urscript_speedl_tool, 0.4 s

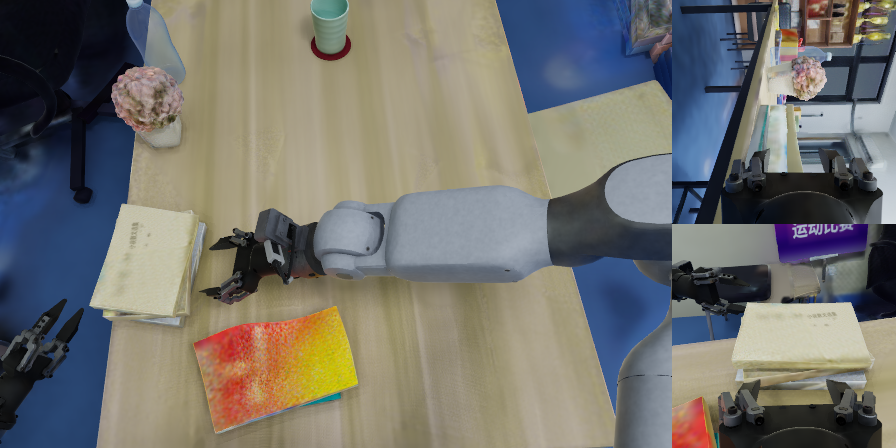R -226 776 275, -80 59 9, 11 0 99, 75. L -453 797 214, 46 -1 89, 0 -100 0, 56. Camera 859, -2 91 42, 100 2 0

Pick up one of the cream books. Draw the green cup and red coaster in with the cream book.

speedl(in_tool([0.000, 0.002, 0.012, 0.00, 0.00, 0.00]), a=5) # right
rq_move(44) # right
speedl(in_tool([-0.001, -0.001, 0.001, 0.01, -0.01, 0.00]), a=5) # left
rq_move(98) # left
